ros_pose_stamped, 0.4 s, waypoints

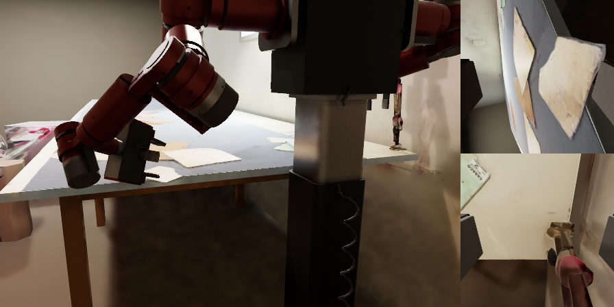R 298 -434 169, -3 -3 -100, 3 -100 3, 78. L 87 475 67, 65 -66 -38, -27 27 -92, 78. Camera -811 572 273, 92 -32 -21, -32 -95 0
right_pose: {position: {x: 0.2980, y: -0.4344, z: 0.1690}, orientation: {x: 1.000, y: 0.017, z: -0.013, w: 0.017}}
right_gripper: {position: 0.0780}
left_pose: {position: {x: 0.0875, y: 0.4747, z: 0.0670}, orientation: {x: -0.316, y: 0.769, z: -0.513, w: 0.212}}
left_gripper: {position: 0.0777}

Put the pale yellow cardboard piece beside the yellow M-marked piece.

right_gripper: {position: 0.0768}
left_pose: {position: {x: 0.0806, y: 0.4789, z: 0.0263}, orientation: {x: -0.287, y: 0.696, z: -0.609, w: 0.252}}
left_gripper: {position: 0.0778}
